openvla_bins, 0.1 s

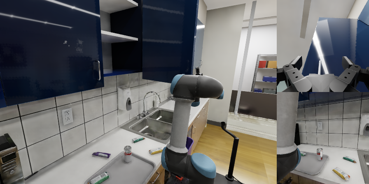R 343 -163 912, -27 -85 -44, -62 -20 76, 85. Camera 727, 0 -97 -23

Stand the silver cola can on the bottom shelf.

126 129 139 112 136 141 255
